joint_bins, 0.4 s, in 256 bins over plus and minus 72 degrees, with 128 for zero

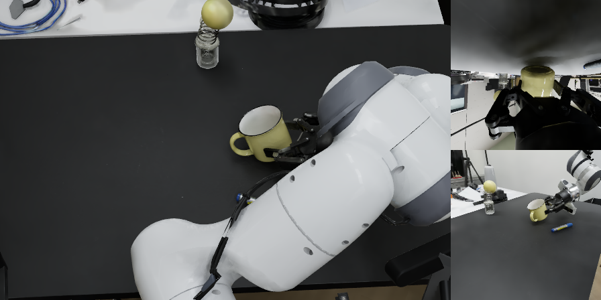R joints -69 52 31 -112 50 124 -146, 538 -162 54, 44 80 -41, -87 49 0, 81. Camera -409 -29 1241, 61 -2 -79, -3 -100 0

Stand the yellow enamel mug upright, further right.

125 127 129 128 126 125 129 119
